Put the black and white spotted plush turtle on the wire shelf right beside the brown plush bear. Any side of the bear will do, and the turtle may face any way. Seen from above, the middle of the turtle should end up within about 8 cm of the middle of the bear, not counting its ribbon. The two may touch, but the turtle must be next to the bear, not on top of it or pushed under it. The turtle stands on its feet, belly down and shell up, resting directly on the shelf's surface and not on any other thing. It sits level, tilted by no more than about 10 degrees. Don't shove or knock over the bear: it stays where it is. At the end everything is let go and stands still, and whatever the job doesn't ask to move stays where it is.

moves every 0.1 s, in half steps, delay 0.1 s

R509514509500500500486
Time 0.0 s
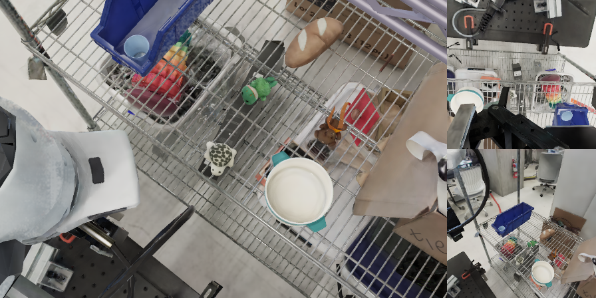C574 R455659277492599508415489552088e390591174

R516526518500498500486
R537560539498494498488
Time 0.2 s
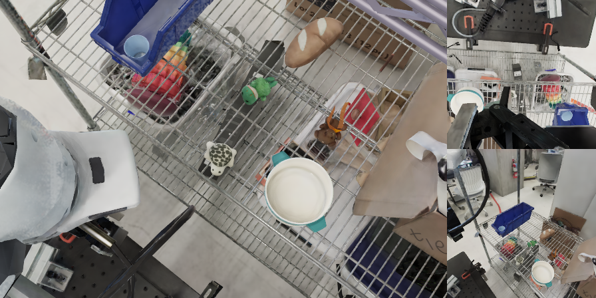C574 R456661278492599508415489552076e391590175

R555588558498492498500
R571618574496486497500
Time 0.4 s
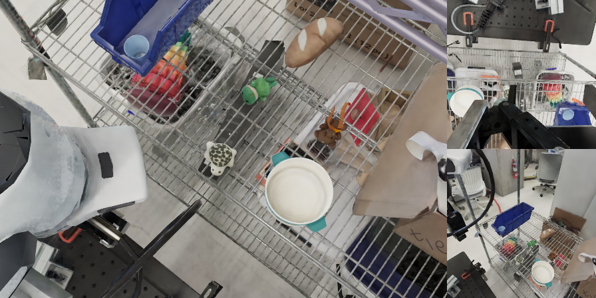C574 R459667282493599509415490551074e394587179

R582636584494482497500
R587644588493478495500
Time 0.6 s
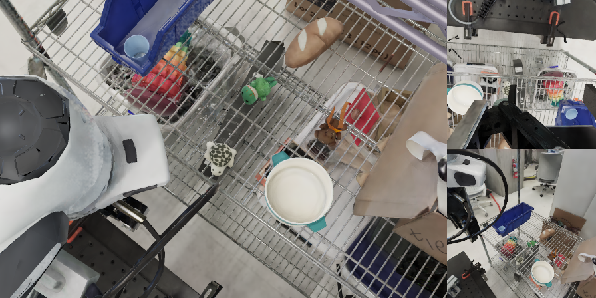C574 R465676288494599508413491548074e400584187

R589648589493476495500
R589646591493474495500
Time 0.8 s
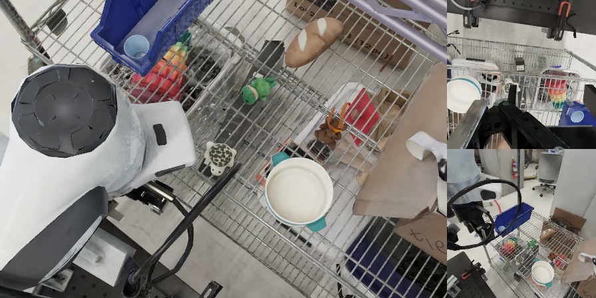C574 R470688293495600506411492544074e407581197

R591642593493474495500
R591642593493474493500
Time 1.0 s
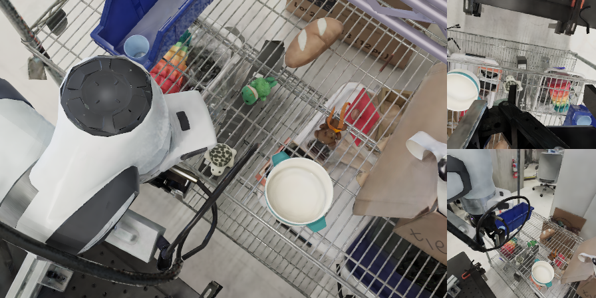C574 R474696298495600505409494540074e413580206

R591646593493474493500
R589652591493474493500
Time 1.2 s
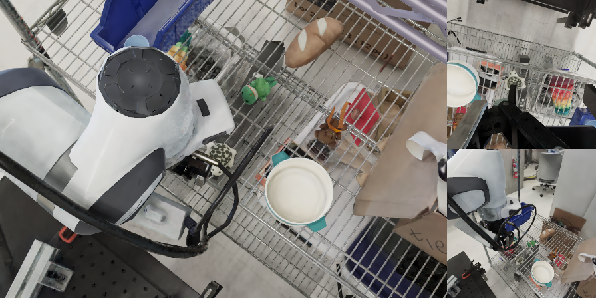C574 R481709305497600503406496534074e422582220

R587656588495476493500
R582660582495478495500
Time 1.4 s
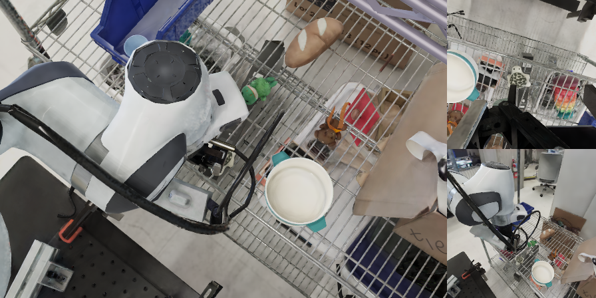C574 R484717309498600502405497531074e428585228

R578664577495480495500
R568660566497484496500
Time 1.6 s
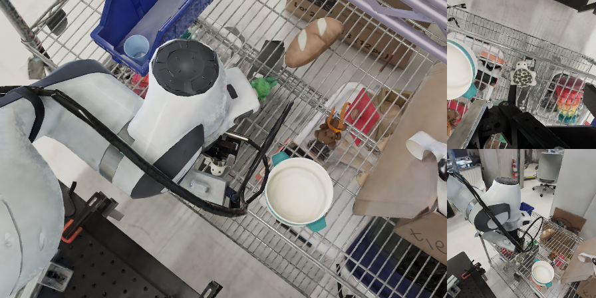C574 R490732315498600501403498526074e436592241

R559656556497488496500
R545624540499490496500
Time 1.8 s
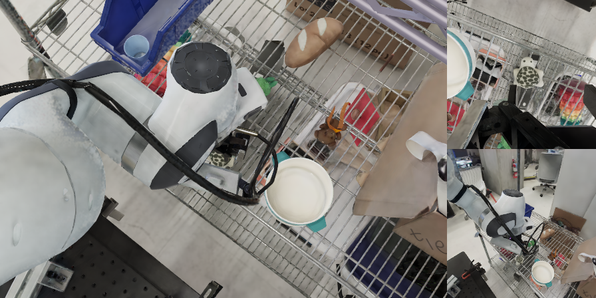C574 R492741317499600500403499524074e440596247

R534592529501492496500
R527550522501494496500
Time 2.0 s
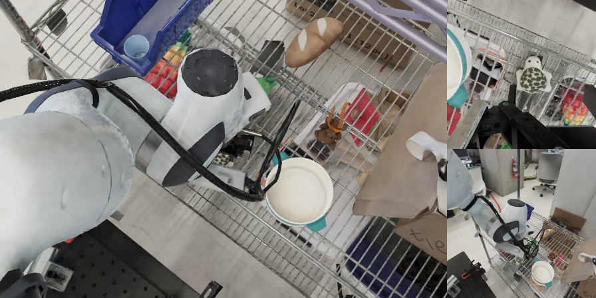C574 R494752319499600499403499523074e445603254

R520516515
R519496513
